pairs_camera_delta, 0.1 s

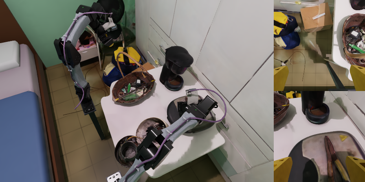R 285 64 920, 1 -29 96, 99 -11 -4, 79. L -184 -331 1062, 41 37 83, 46 70 -54, 93. Camera 959, 0 -59 -81

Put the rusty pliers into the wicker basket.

R: position x=+9 y=+10 z=+2 rotation rx=-0.6 ry=-4.1 rz=-1.2 grip=+1 | L: position x=+0 y=+0 z=+0
